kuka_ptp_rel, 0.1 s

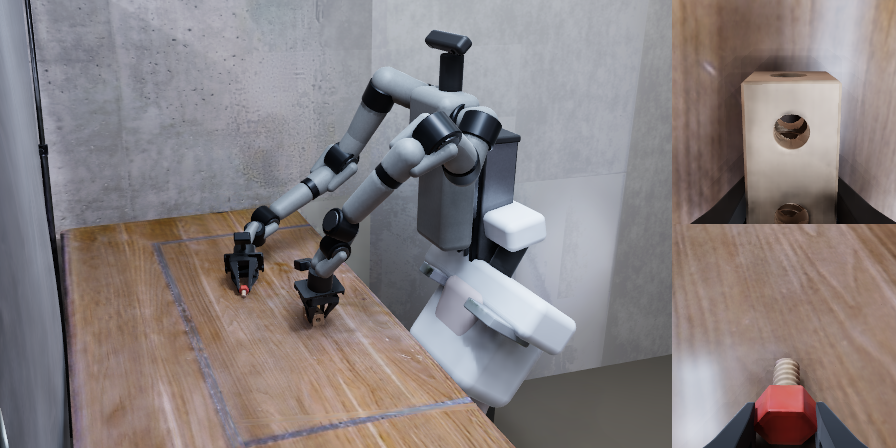R joints -21 19 -30 -63 10 -8 -53, 537 -23 16, 24 87 -43, 96 -27 -1, 23. L joints 53 155 48 -115 67 14 -31, 419 199 18, 2 -23 -97, -100 -8 0, 30. Camera 927 1693 824, -33 -88 -34, -94 35 0

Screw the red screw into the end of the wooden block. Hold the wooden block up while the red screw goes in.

R: PTP_REL {A1 -0.19, A2 1.73, A3 -1.15, A4 -2.86, A5 1.41, A6 1.79, A7 0.58}
R: GRIP(0.0)
L: PTP_REL {A1 -0.70, A2 -1.49, A3 -0.47, A4 -0.45, A5 -0.52, A6 -1.48, A7 -0.83}
L: GRIP(0.0)
